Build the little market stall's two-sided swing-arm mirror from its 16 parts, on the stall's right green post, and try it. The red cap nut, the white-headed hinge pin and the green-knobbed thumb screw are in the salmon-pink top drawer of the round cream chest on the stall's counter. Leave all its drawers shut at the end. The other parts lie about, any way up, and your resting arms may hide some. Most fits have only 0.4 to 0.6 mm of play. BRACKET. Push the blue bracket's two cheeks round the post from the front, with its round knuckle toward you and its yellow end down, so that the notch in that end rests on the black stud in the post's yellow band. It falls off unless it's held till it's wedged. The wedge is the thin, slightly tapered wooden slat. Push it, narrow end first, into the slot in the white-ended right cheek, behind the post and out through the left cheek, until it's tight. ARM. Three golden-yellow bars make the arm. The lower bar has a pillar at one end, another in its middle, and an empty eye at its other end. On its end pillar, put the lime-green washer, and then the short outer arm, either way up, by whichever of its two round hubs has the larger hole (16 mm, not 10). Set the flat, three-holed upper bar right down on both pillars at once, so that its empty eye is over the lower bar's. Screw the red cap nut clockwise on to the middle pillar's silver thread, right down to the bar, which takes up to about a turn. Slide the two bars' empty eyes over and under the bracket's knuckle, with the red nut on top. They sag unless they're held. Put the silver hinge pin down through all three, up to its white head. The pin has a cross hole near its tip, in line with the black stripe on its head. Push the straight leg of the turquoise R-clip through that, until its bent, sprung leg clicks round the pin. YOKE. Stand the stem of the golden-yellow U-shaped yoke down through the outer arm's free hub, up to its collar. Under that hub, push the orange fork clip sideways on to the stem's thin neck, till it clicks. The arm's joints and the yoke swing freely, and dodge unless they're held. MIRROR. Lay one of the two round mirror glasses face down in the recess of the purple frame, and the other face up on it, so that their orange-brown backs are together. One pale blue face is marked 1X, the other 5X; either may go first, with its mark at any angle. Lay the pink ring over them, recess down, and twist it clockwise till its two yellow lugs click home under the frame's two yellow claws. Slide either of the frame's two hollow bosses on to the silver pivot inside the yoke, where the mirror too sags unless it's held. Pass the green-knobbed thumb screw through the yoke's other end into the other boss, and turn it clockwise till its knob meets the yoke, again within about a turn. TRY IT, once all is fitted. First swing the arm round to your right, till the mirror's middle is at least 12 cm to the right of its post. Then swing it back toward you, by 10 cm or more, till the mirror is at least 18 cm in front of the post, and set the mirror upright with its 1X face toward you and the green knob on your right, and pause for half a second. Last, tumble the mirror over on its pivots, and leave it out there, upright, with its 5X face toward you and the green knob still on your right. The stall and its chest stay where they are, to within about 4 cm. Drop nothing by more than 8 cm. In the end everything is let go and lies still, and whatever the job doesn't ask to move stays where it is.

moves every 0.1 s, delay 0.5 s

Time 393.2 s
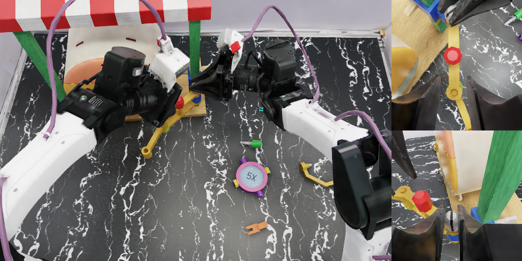C564 R499667366402507518519504598017 L488666350555564554570500428033

R500492500503500501490 L493509487493500504500
R500492500503500501490 L495509490494500503500
R500492500503499501490 L496507494496499502500
R500493501503499501490 L498504498
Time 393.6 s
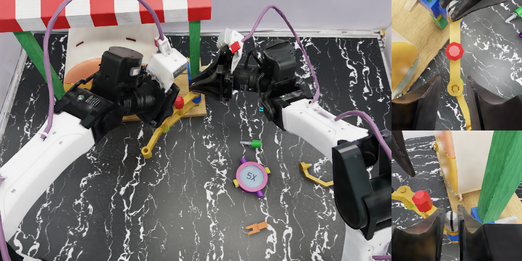C564 R499667366402507518519504598017 L486666349554566553570500429033

R500493501503499501490 L499502500
R500493501503499501490
R499494500503499501490
R499494501503499501490
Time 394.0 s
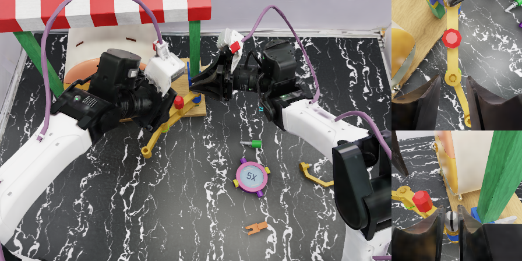C564 R499666366402507519519504598017 L484668346552570549570498429033

R499496501
R500499501
R500502501
R499505501
R500508501
R500511501
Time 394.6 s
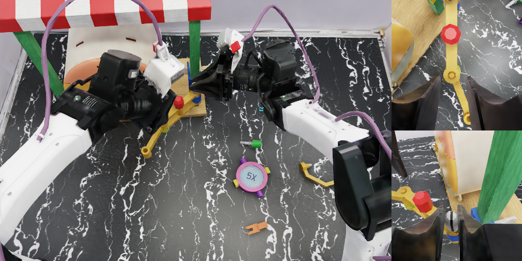C564 R499666366402507519519504598017 L484668345551571549570498429033

R500513501
R500516501500500500485
R501533500491500497500
R501549500484500494500
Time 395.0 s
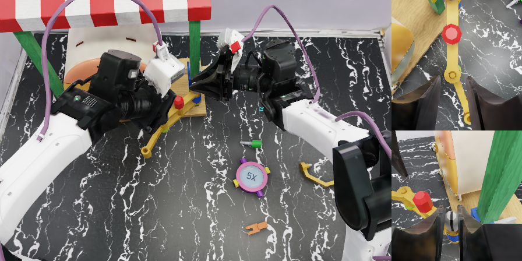C564 R499666366402507519519503598017 L484668346551571549571499429033

R500500500500500500500
R500500500500500500500
R500504500
R499520502492500497500
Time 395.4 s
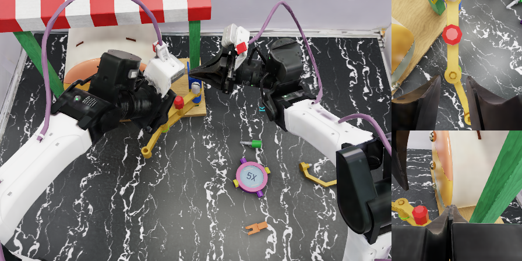C564 R499655366402496518518485597000 L484668346551571549571499429033

R498543506485500494500
R498557508480500492500
R498560508478500492500
R498560508478500492500
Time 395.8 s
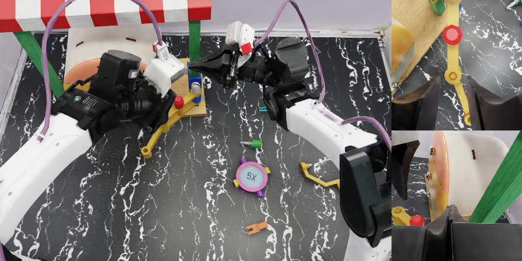C564 R499647365402491517519475595000 L484668346551570550571499429033

R497566509474500491500
R496571509470500490500
R495571508467500489500
R496563504467500490500
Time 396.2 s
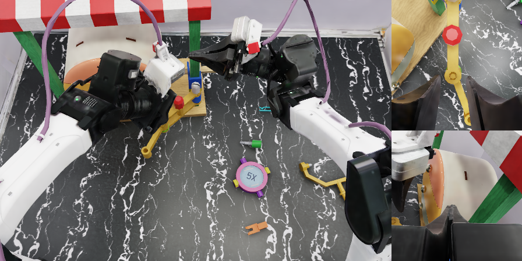C564 R499640364402486516520467592000 L484668346551570550571498429033

R495556502468500490500
R495552502469500491500
R494550501471499491500
R495550500472499492500
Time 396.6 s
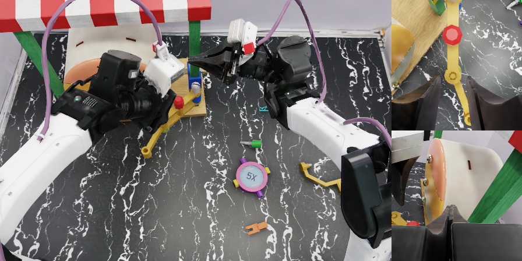C564 R499649366402491517519476595000 L484668346551570550571498429033

R495548498475499492500
R496546497477499493500
R496539496481499494500
R497535497483499495500
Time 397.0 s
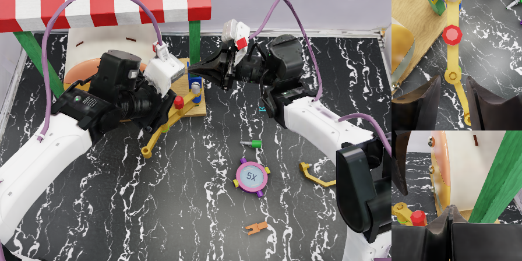C564 R498656367402498518518491598000 L484668346551570550571498429033

R497534497484500495500
R497534497485500496500
R497536497485500496500
R498537497486499496500
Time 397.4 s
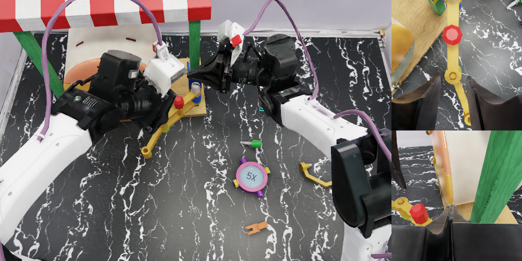C564 R498662368402503518518500598000 L484668346551570550571498429033

R498538496487499496500
R498535496487499496500
R498531496488500496500
R499531496488500496500
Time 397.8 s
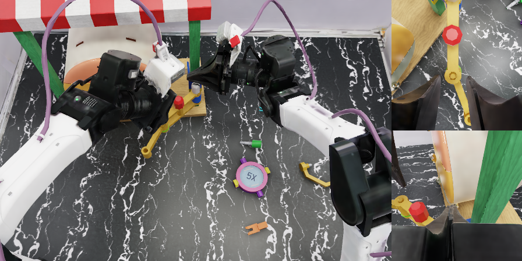C564 R498663368402503518518502598000 L484668346551570550571498429033

R499531496488500496500
R499531495488500496500
R498531495487500496500
R499530495488500496500
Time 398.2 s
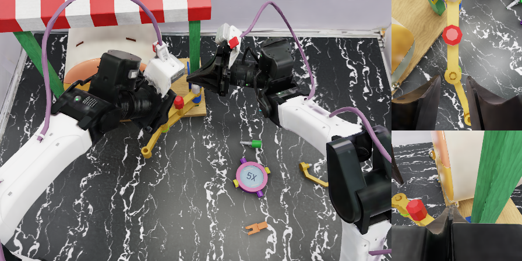C564 R497665368402503518518503598000 L484668346551570550571498429033

R499530495488499496500
R499529495489499496500
R499528495489499496500
R499528495489500495500
R500528495489500495500
R500528494489500495500
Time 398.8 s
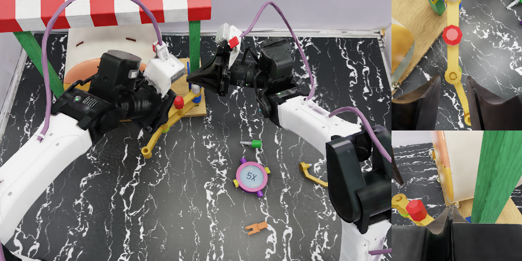C564 R497665368402503518518504598000 L484668346551570550571498429033

R499528493489499495500
R499528492489499495500
R500528491489499495500
R500528491489499495500
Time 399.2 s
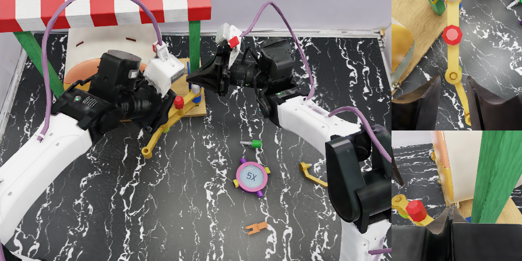C564 R497665368402503518518504598000 L484668346551570550571498429033

R500529491489499495500
R500528491489500495500
R500529491489500495500
R500529491489499495500
R500528491489499495500
R499528491489499495500
R499528492489499495500
R500528492489500495500
R499528491489499495500
R500529491489499495500
R499531491489499495500
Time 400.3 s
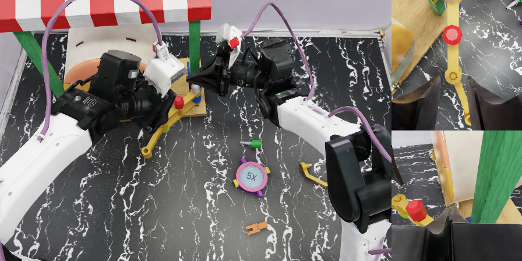C564 R497665368402502518518503598000 L484668346551570550571498429033

R499532491488499495500
R500533491488499495500
R499533491488499495500
R499532491488499495500
R500532492488500495500
R499532491488499495500
R499532491488499495500
R500532492488499495500
R499532492488499495500
R499532492488499495500
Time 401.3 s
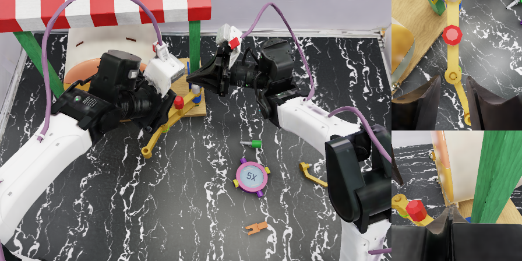C564 R497665368402502518518503598000 L484668346551570550571498429033

R499532492488499495500
R499532492488499495500
R499532492488499495500
R499532492488500495500
R500536491486500494500
R500540491485499493500
R500543490483499493500
R500546489482499492500
R501549489481499492500
R501552489480499491500
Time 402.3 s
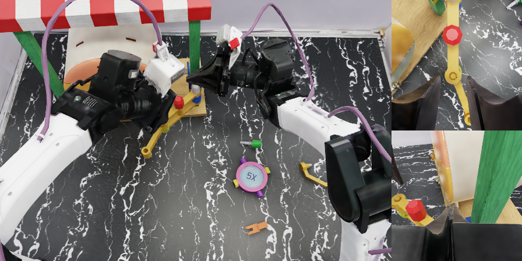C564 R497665368402502518518503598000 L484668346551570550571498429033

R501553488479499491500
R501555488478500491500
R502558488477500490500
R502560487476500490500
R502560487476499490500
R502559487477499490500
R502559487477499490500
R502559487477499490500
R502559487477500490500
R502559487477500490500
R502559487477500490500
R502559487476499490500
R502559487477499490500
R502559487477499490500
R501552488480499491500
R501544489483499493500
R500536491486499494500
R500529492489499495500
R500523492489500495500
R499517492489500495500
R500512492489499495500
R499506491489499495500
R499500491489499495500
R500495492490499495500
R500494492491499496500
R500493491493499497500
R500493491495499498500
R500492491495499498500
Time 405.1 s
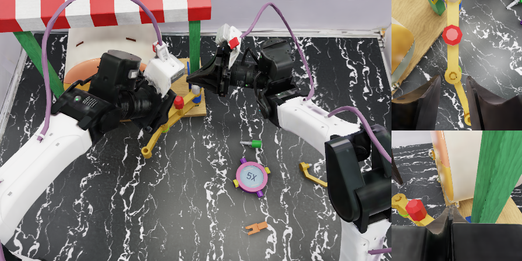C564 R497666368402503518518505598000 L484668346551570550571498429033

R502492491496498498500
R504492490496498498500
R509492490496498498500
R513492489496498498500
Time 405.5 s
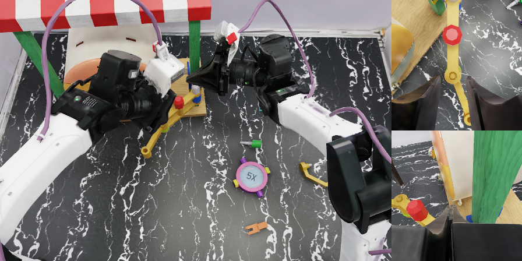C564 R497666368402506518519510598000 L484668346551570550571498429033

R522492488497498499540
R529492487498498499540
R533492487498498499536
R533485492501499500505
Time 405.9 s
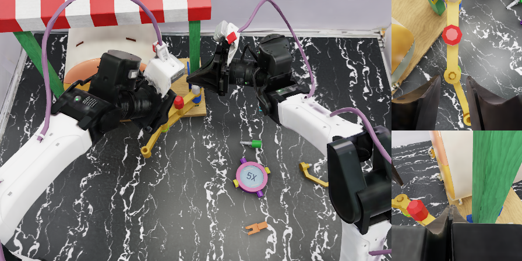C564 R497666368402507519519511597000 L484668346551570550571498429033

R529473495506499502500
R521466495509498502500
R517466494509498502500
R516469495509498502500
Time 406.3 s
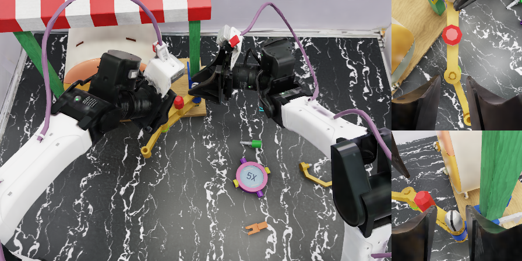C564 R500669365402510517518517597039 L484668346551570550571498429033

R517472495508498502500
R518473496508499502500
R518473497509499502500
R517472496509499502500
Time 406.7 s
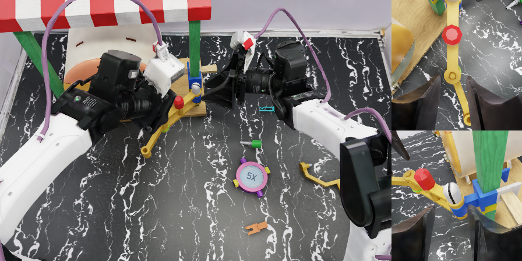C564 R507671364402511517519521596043 L484668346551570550571498429033

R513471497510499502500
R511471497510499502500
R509471498510499502500
R508471498510499502500
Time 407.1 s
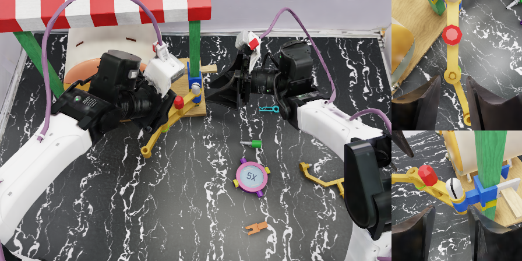C564 R510671363402511516518522596043 L484668346551570550571498429033

R508471498510499502500
R508471499510500501500
R507473499509500501500
R505481499507500501500
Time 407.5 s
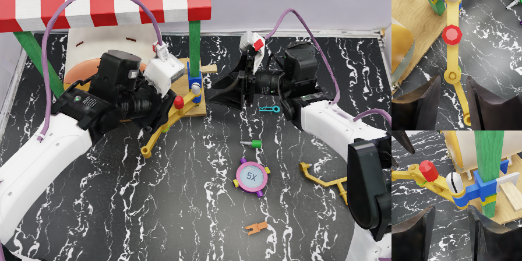C564 R512671363402511516518522596043 L484668346551570550571498429033

R501493499
R500503501
R499506502
R499506502
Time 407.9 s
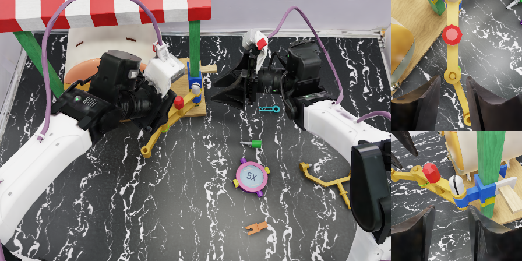C564 R513665363402509517518516597043 L484668346551570550571498429033

R499506502
R499506502
R499506502
R499506502
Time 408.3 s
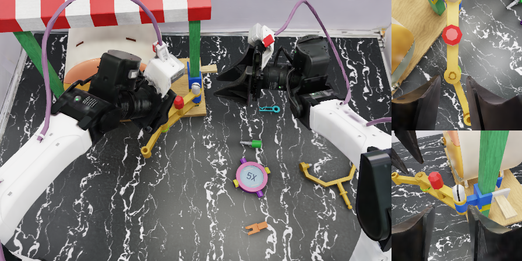C564 R514662362402508516517512598043 L484668346551570550571498429033

R499505501
R499504501
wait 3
R512509504500499498500
R524518508501498495500
R534525511502496493500
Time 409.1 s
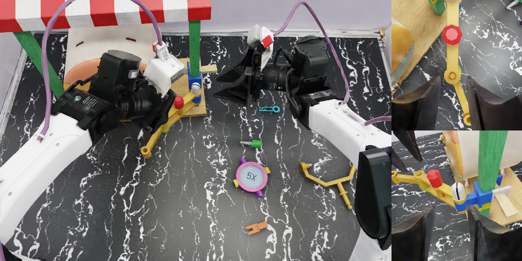C564 R514663362402508516517513598043 L484668346551570550571498429033

R530520510502496494500
R530518507503494494500
R528519503503492494500
R533521504503491494500
R527518500502492495500
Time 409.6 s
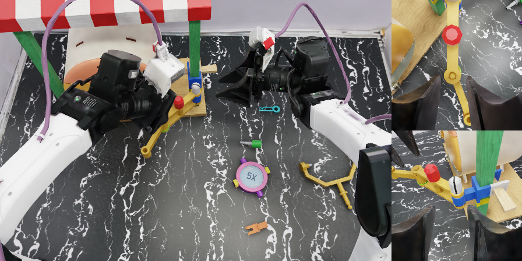C564 R517667364402510516517513598043 L484668346551570549571498429033

R530521497500493495500
R529522494500492495500
R532522496501491495500
R527517494500492497500
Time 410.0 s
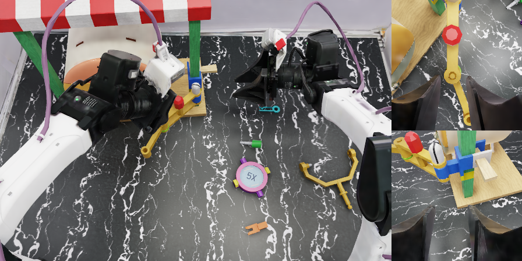C564 R528674369403518515516507598043 L484668346551570549571498429033

R527516490498493498500
R525514488498494498500
R525513492499494497500
R527514494499494496500
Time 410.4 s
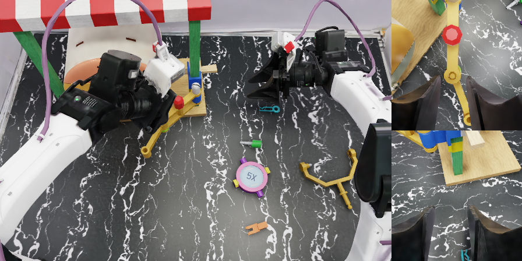C564 R537682374404526512513503599043 L484668346551570549571498429033

R521509492498496497500
R518507490497496498500
R514505488496497499500
R510500492498497500500
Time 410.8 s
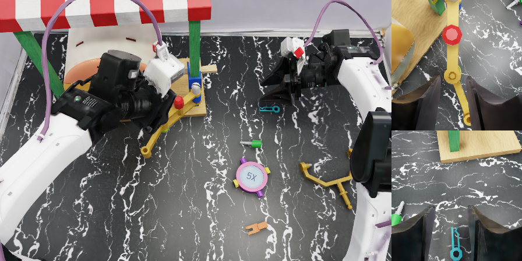C564 R546688375405530508508500600043 L484668346551570549571498429033

R510502493497498500500
R510501493497498500500
R509500494497499500500
R509499494497499500500
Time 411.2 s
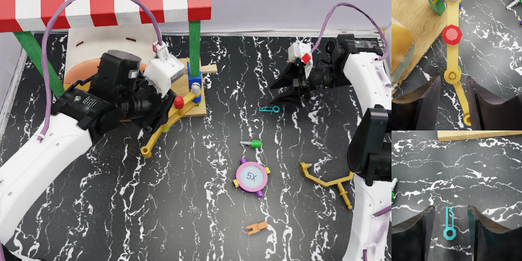C564 R552694376406534505504498600043 L484668346551570549571498429033

R506498492496499501500
R504498494496500501500
R502500493496500502500
R502501493496500502500
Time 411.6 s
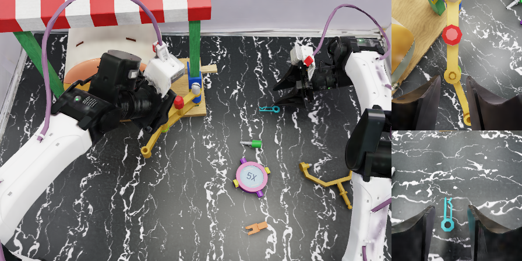C564 R555696376407536503502497600043 L484668346551570549571498429033

R501500493496500502500
R501500493495501502500
R501498493495501502500
R501496493496501502500
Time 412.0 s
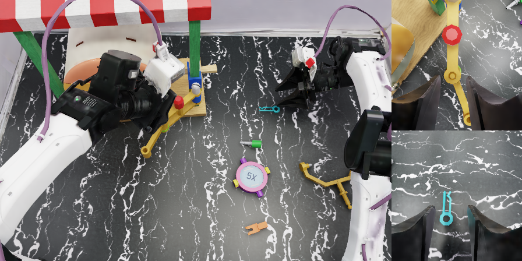C564 R556698376407538502501497600043 L484668346551570549571498429033

R501496493496501502500
R501496493496501502500
R501494495497501502500
R501492496498501502500
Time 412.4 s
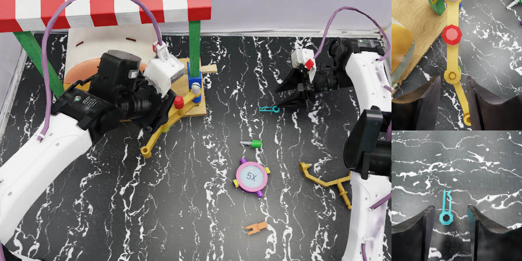C564 R556699376407538502501497600043 L484668346551570549571498429033

R500492497
R498492498
R498492499
R497493500
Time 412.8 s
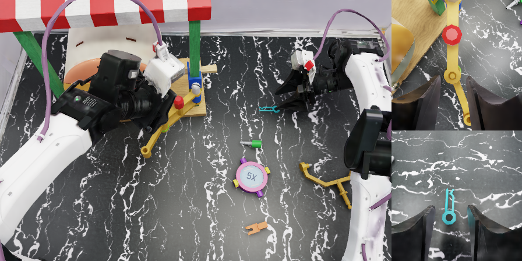C564 R557700375407538501501499600043 L484668346551570549571498429033

R497493501
R498493501
R498493501
R499494501
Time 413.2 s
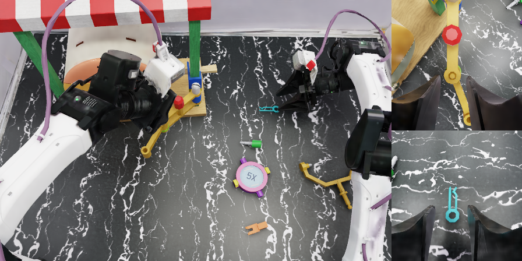C564 R557700374407537501502502600043 L484668346551570549571498429033

R499495501
R499497502
hold
hold
